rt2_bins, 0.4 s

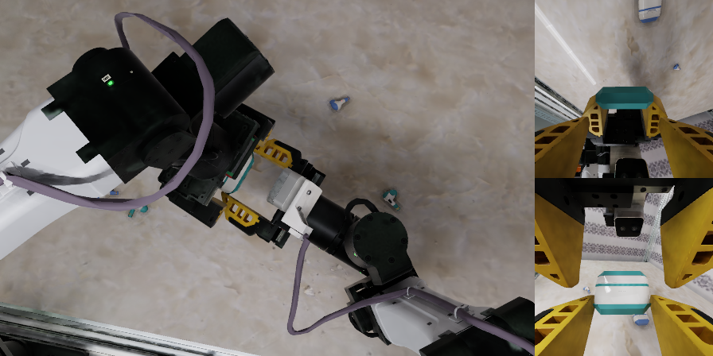R 294 32 159, 34 94 3, 92 -34 18, 59. L 287 35 196, 6 -30 -95, 92 -35 17, 75. Camera 154 -24 769, 23 4 -97, 19 -98 0

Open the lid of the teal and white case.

0 128 128 128 128 127 128 203 129 131 127 124 131 128 195
